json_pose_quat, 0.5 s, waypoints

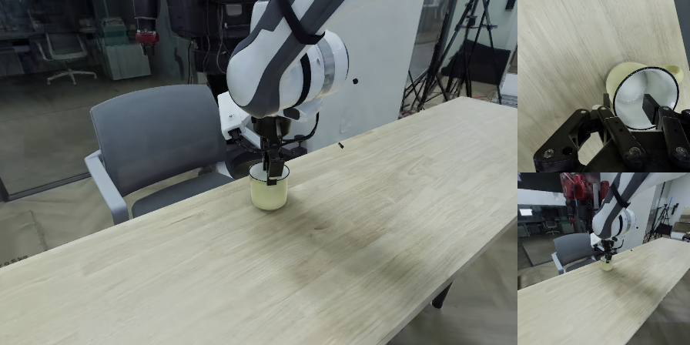R 746 18 98, 15 -7 -99, 86 -48 17, 48. Camera 289 396 448, 69 -52 -50, -61 -79 -2
{"arm": {"position": [0.746, 0.018, 0.098], "rotation": [0.069, 0.859, 0.506, 0.046], "gripper": 0.048}}

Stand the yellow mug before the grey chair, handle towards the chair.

{"arm": {"position": [0.729, 0.022, 0.180], "rotation": [0.068, 0.858, 0.507, 0.039], "gripper": 0.088}}
